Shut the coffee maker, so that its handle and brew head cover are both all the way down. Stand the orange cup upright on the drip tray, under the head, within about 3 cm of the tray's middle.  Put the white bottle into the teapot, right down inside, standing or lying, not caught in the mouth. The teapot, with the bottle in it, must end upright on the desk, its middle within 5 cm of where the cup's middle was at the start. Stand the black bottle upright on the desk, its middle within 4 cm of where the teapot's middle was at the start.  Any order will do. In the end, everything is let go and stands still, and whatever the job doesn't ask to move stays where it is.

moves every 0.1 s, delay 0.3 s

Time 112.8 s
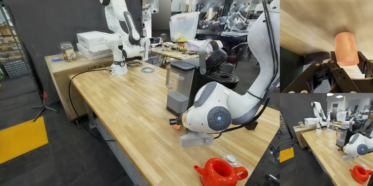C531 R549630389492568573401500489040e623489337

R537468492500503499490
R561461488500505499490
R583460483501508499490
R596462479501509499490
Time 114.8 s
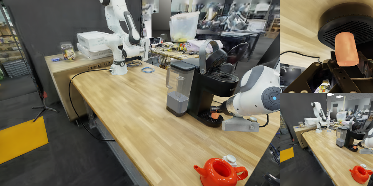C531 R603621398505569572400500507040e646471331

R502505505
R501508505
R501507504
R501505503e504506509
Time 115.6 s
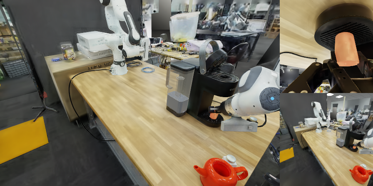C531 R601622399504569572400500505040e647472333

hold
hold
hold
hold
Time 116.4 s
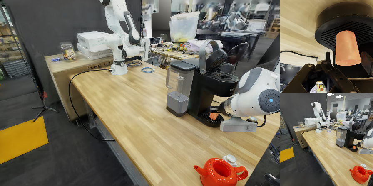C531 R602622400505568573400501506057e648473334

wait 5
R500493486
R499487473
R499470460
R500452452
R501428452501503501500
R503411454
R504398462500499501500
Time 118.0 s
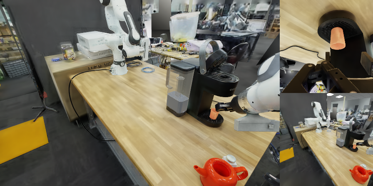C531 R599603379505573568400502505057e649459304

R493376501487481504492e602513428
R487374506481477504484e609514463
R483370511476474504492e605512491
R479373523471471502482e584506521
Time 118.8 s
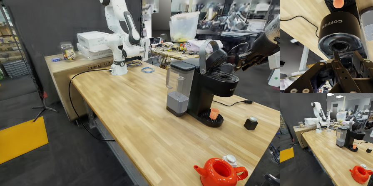C531 R601552383499581558401507489026e674457265

R447458604476475495492e402494608
R444484612482480493490e382505608
R443501614487484492500e376522607
R447506600492489494495
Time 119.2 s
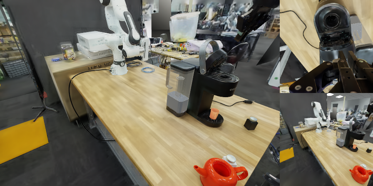C531 R597527396488594533407500464009e677456280

R456503586495491495500
R467496556498494497500
R477491534500496499500
R484488518
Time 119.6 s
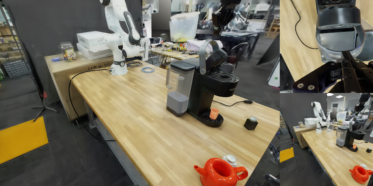C531 R587528422490598516413499451001e651458304

R489488509
R491489505
R492491505
R493495504
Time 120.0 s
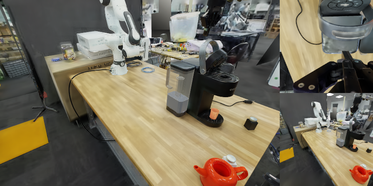C531 R582529432493599515414502448000e640464315

R494499503
R496501502
R497502500
hold
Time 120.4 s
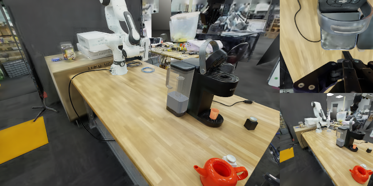C531 R581526433491598515415500448000e639464316

hold
R501499499
R502499499
R501499499
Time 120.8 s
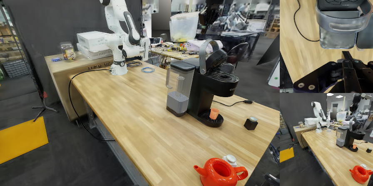C531 R580527434491598515415501447000e638465316

hold
hold
hold
hold
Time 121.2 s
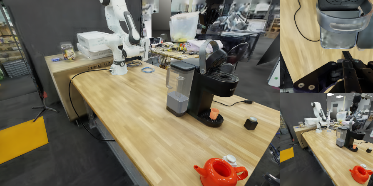C531 R580526434491598515415501447000e638465316

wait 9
R499513500
R497525502499499500500
R495537503
R494543506
R500534500
R506523492502498501500
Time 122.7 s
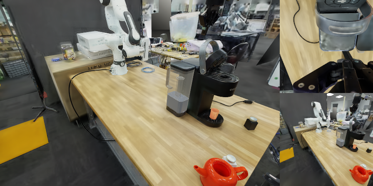C531 R580529433492599513415500447000e638465316

R514506480503498501500
R521493470503498501500
R528487461503498501500
R533489454
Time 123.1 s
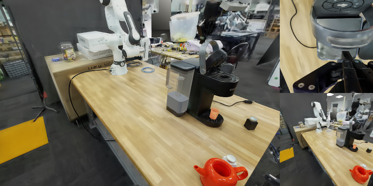C531 R580539431492599512415499448000e638465315

R536495449
R537501448
R537503448
R536504448
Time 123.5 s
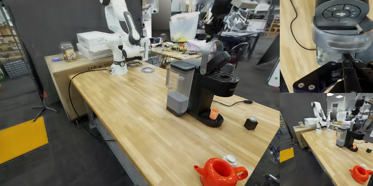C531 R585536423490599513416499445000e646460308

R534508450
R532512452503502500500
R530519455503502500500
R528526459503502500500
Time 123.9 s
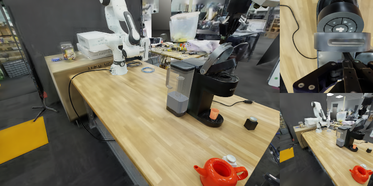C531 R594536409491599512417499445000e659456298

R526533464504502500500
R524537470504502500500
R520541477504502500500
R517543482504502500500e509501484
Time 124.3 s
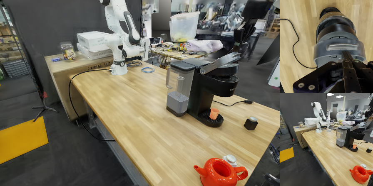C531 R602541395491599511417498445000e671455289

R513538490504502500500e502500489
R511533496505502500500
R508524502505502500500
R506517506505502500500
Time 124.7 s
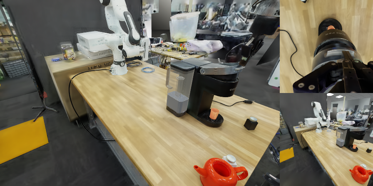C531 R607554386491599510417498445000e677455284

R504509509504502500500
R503503511504502500500
R503499513504502500500
R503498513504502500500
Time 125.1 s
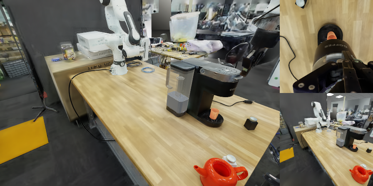C531 R609563382491599511417498445000e676455283

R503498513504502499500
R503498513504502499500
R502498511503501499500
R501499508
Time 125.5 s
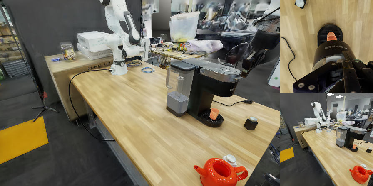C531 R609564382490599511416498445000e676455283

R500500505
R500500504
R499500504
R499500504
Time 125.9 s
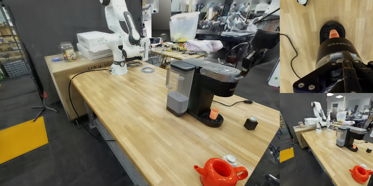C531 R610563384490599514416499446000e676455283

R500491496
R500483488
R490491469499498499514
R481502450498496499506
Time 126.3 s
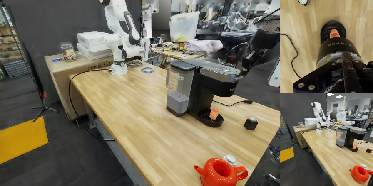C531 R610563385491599514416500446000e676455282

R471520433496493498510
R465534424495492498500
R460542422495492498511
R458545423495492499506
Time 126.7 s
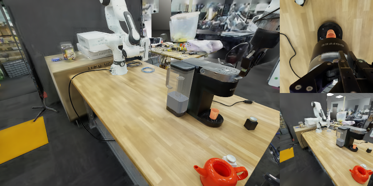C531 R606563379492599515417501444009e677455280

R457547425494492499511
R456548427494493499506
R455549429494493498511
R454549429494493498506
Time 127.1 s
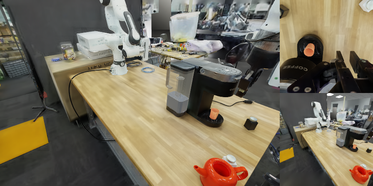C531 R594575357495599511422503437020e675455280

R454550430494493497511
R454550430494494497506
R456550434494494497511
R456550438494495496506
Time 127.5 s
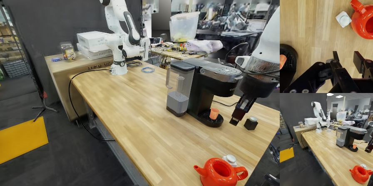C531 R580589337496600507428502431033e665454284

R463546451495496497506
R469543463496497497500
R480530479497499498500
R488517490497500498500
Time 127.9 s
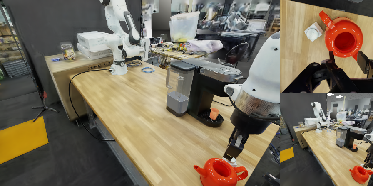C531 R569603317498600503434501425045e649456289

R493506497
R495499499
R497496498
R499496498
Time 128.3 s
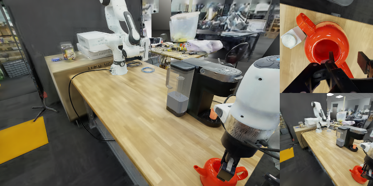C531 R563613310500600501436501423046e636459292

R500497498
R502498498
R503498499
R503498500
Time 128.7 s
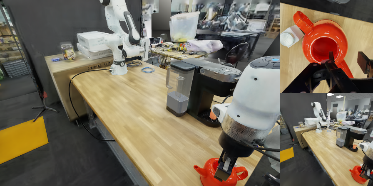C531 R562613310500600500435500424046e635460292

R502498501
R501498501
R501498501
R501498500
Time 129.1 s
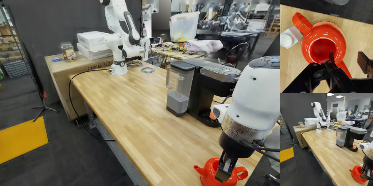C531 R562613309500600500435500424046e635460292

hold
hold
hold
hold
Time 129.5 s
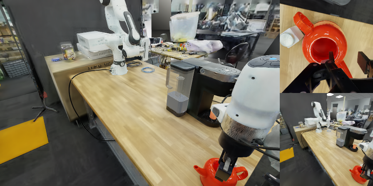C531 R562612310501600500435500424046e635460292

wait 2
R502509500
R503518500
R502526500
R499532501
R496533502
R495531502
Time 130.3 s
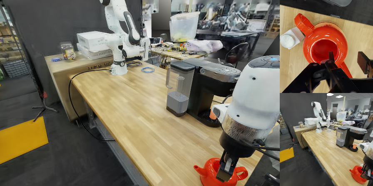C531 R563613309502600499435501424046e635460292

R494523502
R492516502
R491510503
R491507503
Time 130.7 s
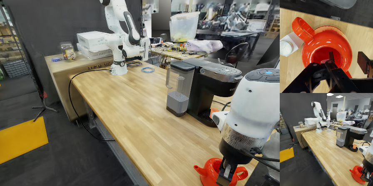C531 R565620309502600499435500424046e630462294

R491506503
R492507503
R493507502501500502460
R496507501501500501460
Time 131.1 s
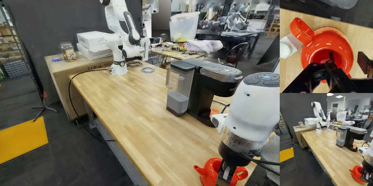C531 R565621309502600499435500424046e628463294

R498505500501501500460
R499502500501501500467
R500501500500502500473
R501501500500502500473
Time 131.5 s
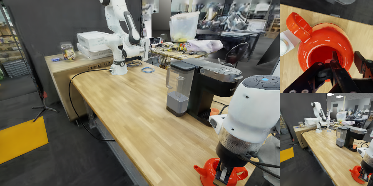C531 R563623310500600500436500423031e626464295

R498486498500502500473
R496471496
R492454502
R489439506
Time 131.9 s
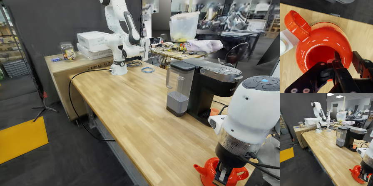C531 R563623310500600500436500424027e626464295

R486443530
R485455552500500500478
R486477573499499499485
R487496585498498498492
